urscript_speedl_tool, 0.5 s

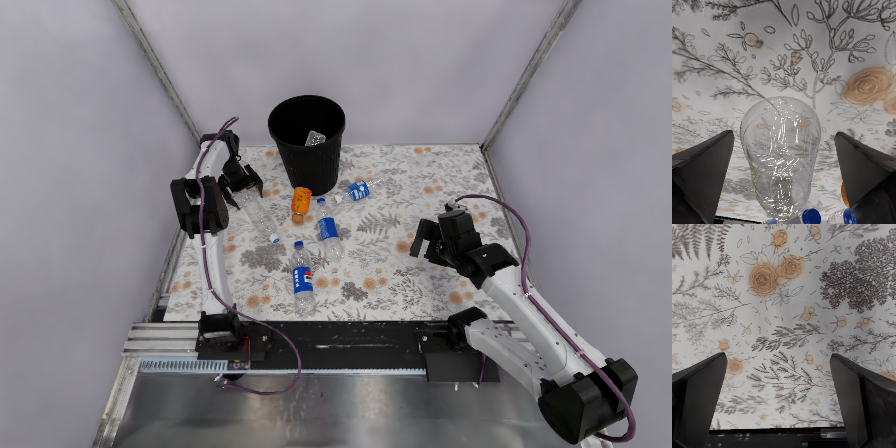R 246 725 336, -5 78 62, 96 22 -20, 88. L -323 816 584, -1 100 3, 81 -1 59, 83. Camera 855, -1 86 51, 100 1 0

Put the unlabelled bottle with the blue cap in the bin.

speedl(in_tool([0.000, 0.000, 0.000, 0.00, 0.00, 0.00]), a=5) # right
rq_move(0) # right
speedl(in_tool([-0.003, -0.002, 0.011, 0.01, -0.01, 0.00]), a=5) # left
rq_move(74) # left
